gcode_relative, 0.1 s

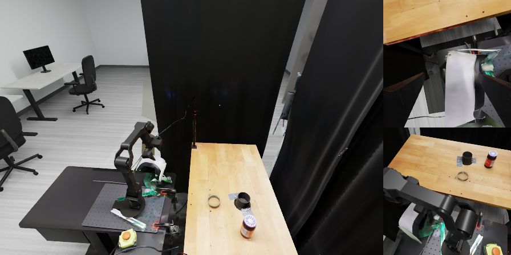R 86 249 239, 37 3 -93, -15 -99 -9, 86. Camera 426 -616 1076, -10 82 -56, 99 12 0

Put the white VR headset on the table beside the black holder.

G91 G1 X-8.7 Y-3.6 Z-0.5 A0.7 B-0.6 C-0.4 S86.0
